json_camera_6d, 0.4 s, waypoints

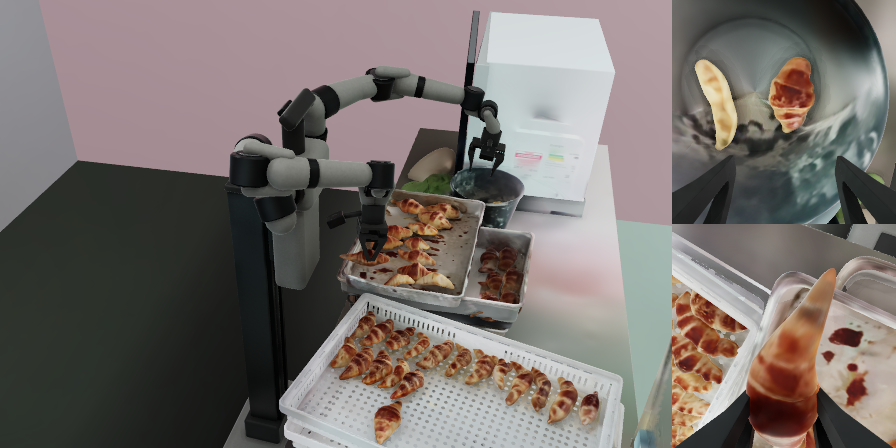R 82 79 1634, -5 95 31, -5 -31 95, 33. L 452 -167 2104, -16 87 46, -96 -25 15, 62. Base. Camera 1318, 0 -83 -56
{"right": {"position": [0.082, 0.079, 1.634], "rotation": [-0.997, -0.035, -0.062, -0.048, -0.308, 0.950], "gripper": 0.033}, "left": {"position": [0.452, -0.167, 2.104], "rotation": [-0.244, 0.421, -0.874, -0.956, -0.254, 0.145], "gripper": 0.062}, "base": [0.000, 0.000, 0.000]}

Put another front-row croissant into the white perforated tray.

{"right": {"position": [0.082, 0.075, 1.631], "rotation": [-0.997, -0.035, -0.062, -0.049, -0.309, 0.950], "gripper": 0.032}, "left": {"position": [0.454, -0.176, 2.097], "rotation": [-0.245, 0.417, -0.875, -0.956, -0.254, 0.146], "gripper": 0.064}, "base": [0.000, 0.000, 0.000]}
